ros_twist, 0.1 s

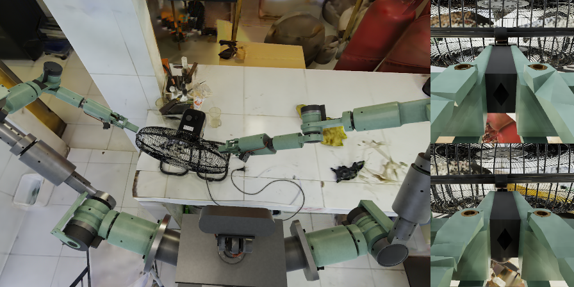R 309 33 408, 16 78 -61, -1 62 78, 0. L 398 397 378, -20 -86 -47, 29 41 -87, 0. Camera -114 37 1235, 47 3 -88, 6 -100 0

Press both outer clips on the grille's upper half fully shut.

right_twist: {linear: {x: -0.011, y: -0.038, z: 0.035}, angular: {x: 0.00, y: 0.00, z: 0.00}}
right_gripper: {position: 0.013}
left_twist: {linear: {x: 0.017, y: 0.043, z: 0.028}, angular: {x: 0.02, y: 0.06, z: -0.01}}
left_gripper: {position: 0.013}
